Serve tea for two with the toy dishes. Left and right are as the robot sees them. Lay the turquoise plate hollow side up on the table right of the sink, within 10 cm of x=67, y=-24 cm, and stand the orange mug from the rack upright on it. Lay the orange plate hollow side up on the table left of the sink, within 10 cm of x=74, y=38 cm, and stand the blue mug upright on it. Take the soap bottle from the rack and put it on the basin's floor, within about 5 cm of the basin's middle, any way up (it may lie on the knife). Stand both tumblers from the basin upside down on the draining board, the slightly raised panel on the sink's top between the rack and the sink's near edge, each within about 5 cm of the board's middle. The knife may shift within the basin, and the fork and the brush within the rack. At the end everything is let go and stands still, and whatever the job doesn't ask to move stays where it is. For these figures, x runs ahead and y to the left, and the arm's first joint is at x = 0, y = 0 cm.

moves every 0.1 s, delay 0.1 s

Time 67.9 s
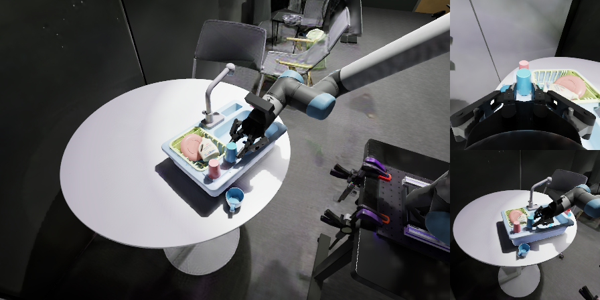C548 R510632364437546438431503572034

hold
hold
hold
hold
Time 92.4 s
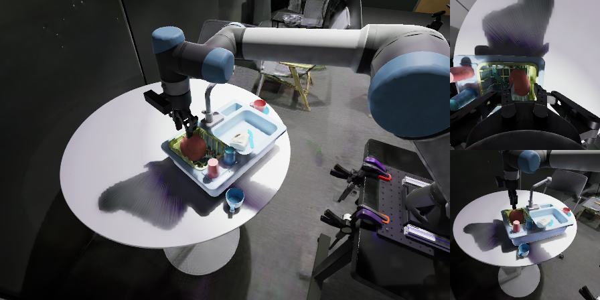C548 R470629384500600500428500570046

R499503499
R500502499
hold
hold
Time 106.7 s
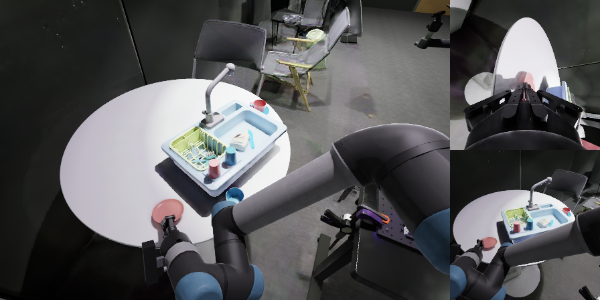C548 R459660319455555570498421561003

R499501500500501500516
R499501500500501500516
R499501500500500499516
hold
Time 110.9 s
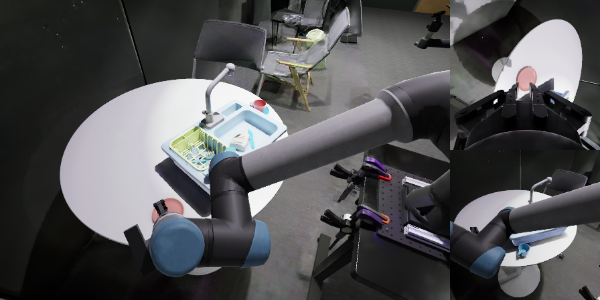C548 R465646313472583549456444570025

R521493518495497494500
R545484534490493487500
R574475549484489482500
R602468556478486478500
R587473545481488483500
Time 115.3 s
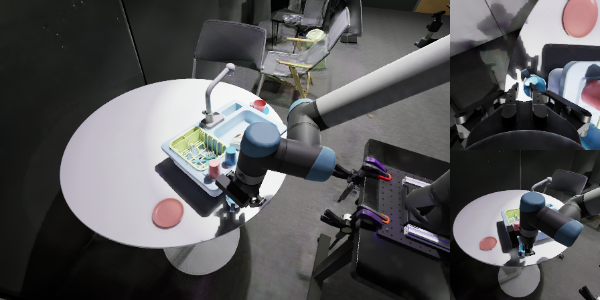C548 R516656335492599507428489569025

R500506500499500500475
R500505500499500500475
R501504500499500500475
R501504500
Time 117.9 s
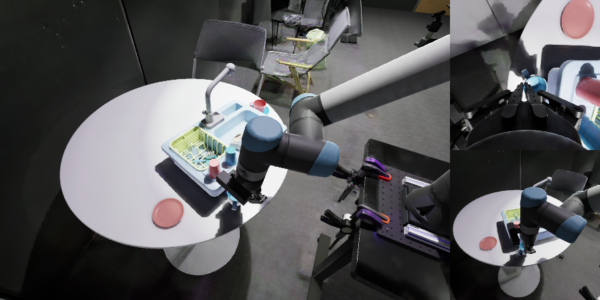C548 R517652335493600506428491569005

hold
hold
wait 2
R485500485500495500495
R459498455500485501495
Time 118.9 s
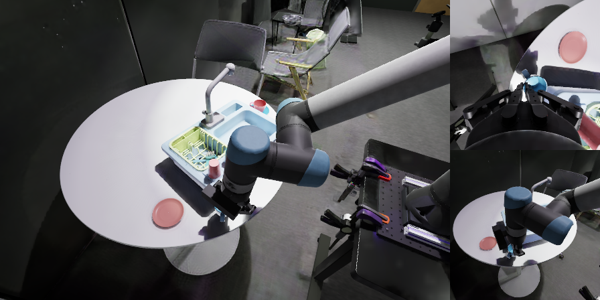C548 R506650324491599506420489559005

R491503487500496499495
R496503494
R499504497
R500503499
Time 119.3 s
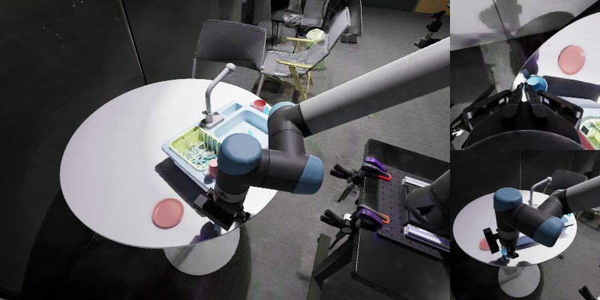C548 R503650319491599505418489556005

R501503500
R501502501
hold
hold
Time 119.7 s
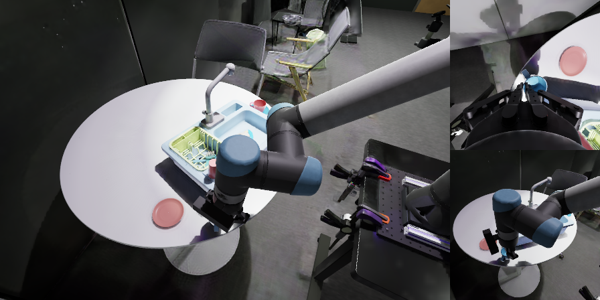C548 R503650319491599505417490555005

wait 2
R495499502
R479499505500498501495
R457499509500495501495
R434500514500492501495
R416501518500490501495
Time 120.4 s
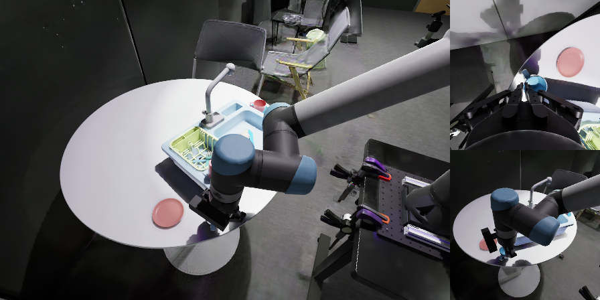C548 R500650319491599505417490554005

R407503521501488501495
R408505522501488500495
R419506520501489500495
R437506516500491500495
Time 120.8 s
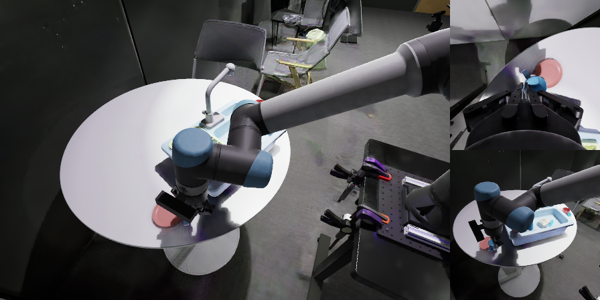C548 R478651324490599505412489546005

R459505511500494500495
R476503506500497500495
R487502503
R494501502
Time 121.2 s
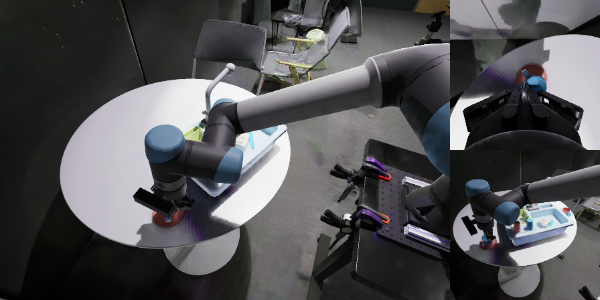C548 R466652327490599504409489541005

R497500501
hold
hold
hold
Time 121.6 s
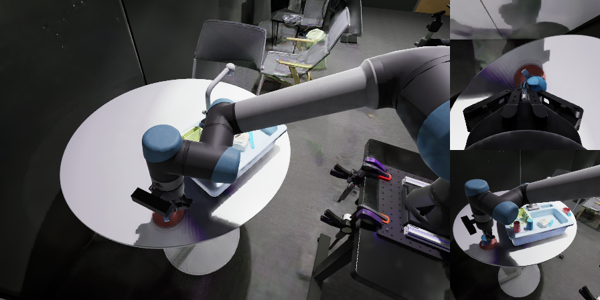C548 R465653328490599504409489541005

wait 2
R500503499499502501495
R500506499499504503495
R500510499499503503495
R501513499499503502495
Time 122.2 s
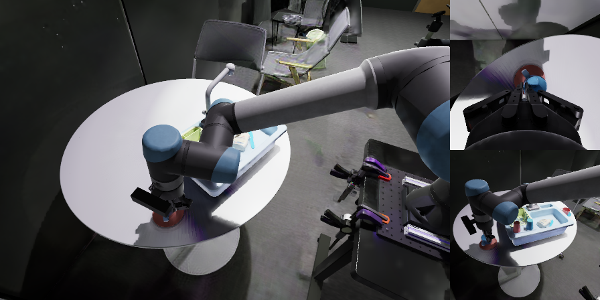C548 R464653328489599504410489541005

R501512499
R501510499
R501508499
R501507500
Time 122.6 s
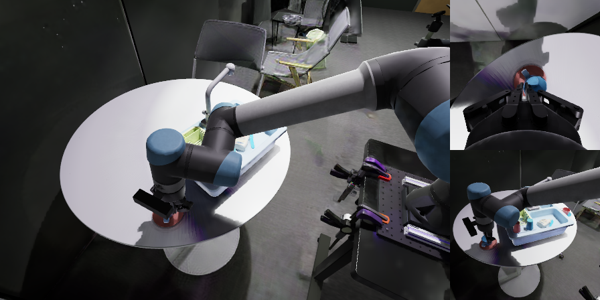C548 R464655328488599504411487543005

R501505500
R501504500
R501503499500500500519
R501503499500500500519
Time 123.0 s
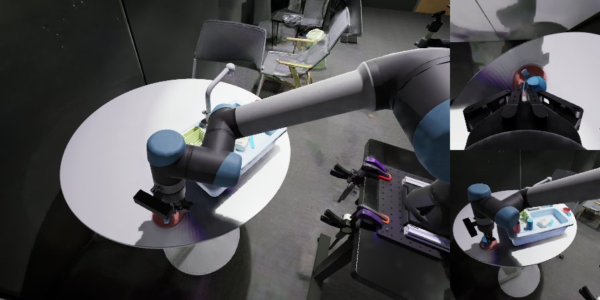C548 R464656328487599504411487543005

R501503499500500500519
R501503499500500500519
R501502499500500500507
hold
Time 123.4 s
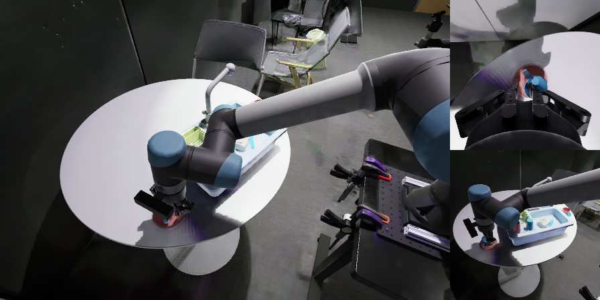C548 R465657328488599504411487543024

R501494499
R501487499
R502481499
R502475499
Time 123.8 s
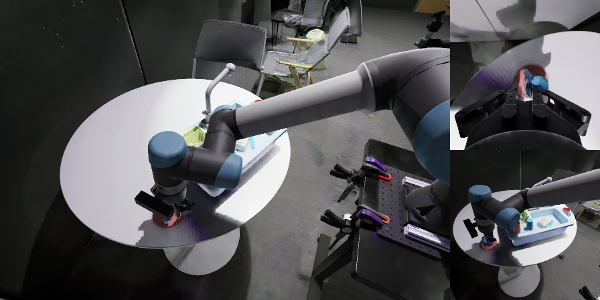C548 R465657328488599504411487544024

R502472499
R502469499
R501472499
R500471499
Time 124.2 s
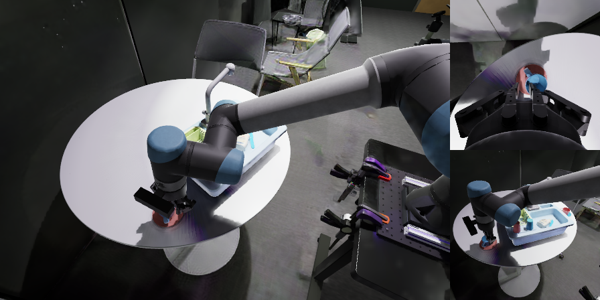C548 R466653327488599504411488544024

R499470499
R498469499
R498467499
R498467499
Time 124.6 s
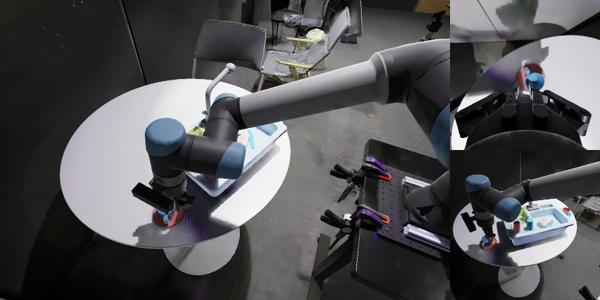C548 R466648327488599504411488544024

R498466499
R498469499
R498469499500500501526
R498470499500500501526
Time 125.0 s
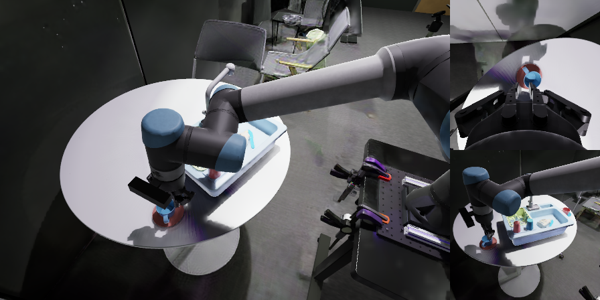C548 R466642327488599504411488544024

R499475499500500501526
R499480499500500501525
R499484499500500501510
R499488499
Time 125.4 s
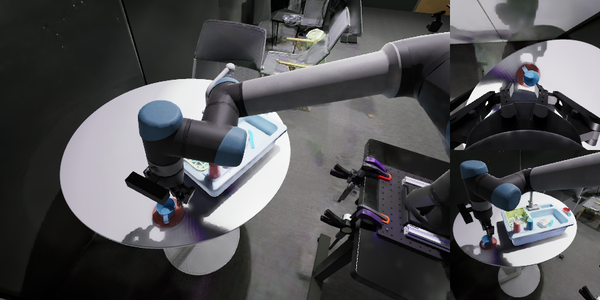C548 R466638327489599504411488544050

R498489499
R498491499
R499493500
R499496500
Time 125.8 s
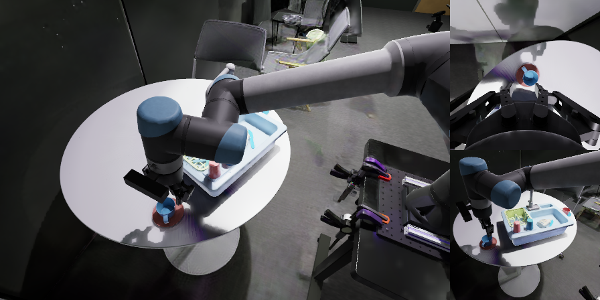C548 R466636327488599504411488544050

hold
hold
R500502500
R500503500
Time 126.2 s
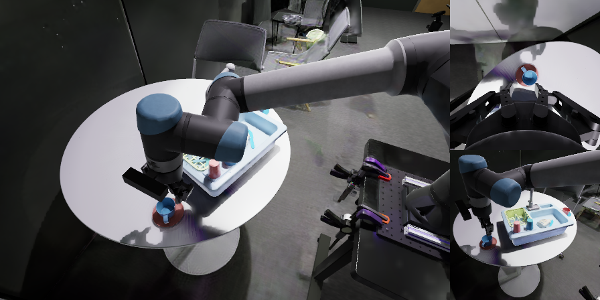C548 R466635327488599504411487544050

R500503500
R500503500
R500502500
R500502500
R501502500
R501502500
R501502500
R501502500
R500502500
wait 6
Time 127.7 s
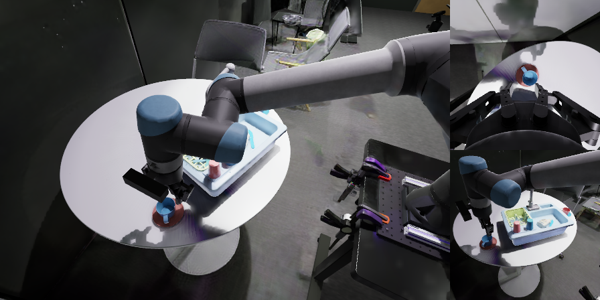C548 R466635327488599504411487544050

hold
hold
hold
hold
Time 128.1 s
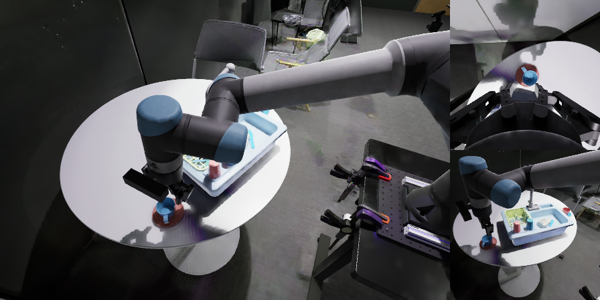C548 R466635327488599504411487544050

done
